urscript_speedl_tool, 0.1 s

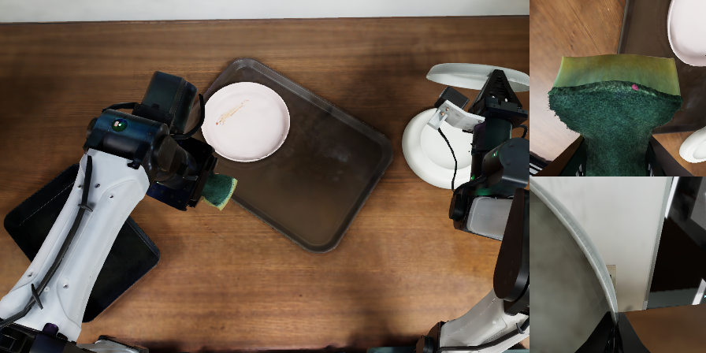R 398 696 449, 20 -14 97, -2 -99 -14, 4. L -92 717 264, 26 96 13, 40 -23 89, 36. Camera 921, 1 93 36, 100 -1 0

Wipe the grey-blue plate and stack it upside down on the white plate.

speedl(in_tool([0.000, 0.000, 0.000, 0.00, 0.00, 0.00]), a=5) # right
rq_move(255) # right
speedl(in_tool([0.000, 0.000, 0.000, 0.00, 0.00, 0.00]), a=5) # left
rq_move(162) # left
